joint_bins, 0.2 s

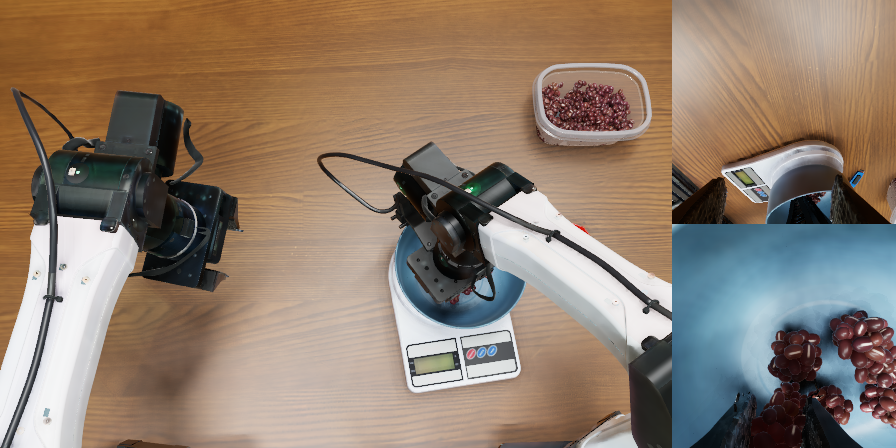R joints 33 96 64 -61 -2 1, 238 -96 86, -3 1 -100, 53 -84 -2, 19. L joints -8 81 75 -77 17 -84, 250 167 209, 8 -29 -95, 96 -25 15, 48. Camera 33 42 912, 33 0 -95, -4 -100 -1

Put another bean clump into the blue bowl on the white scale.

126 126 131 125 128 126 91 128 128 128 128 128 128 138
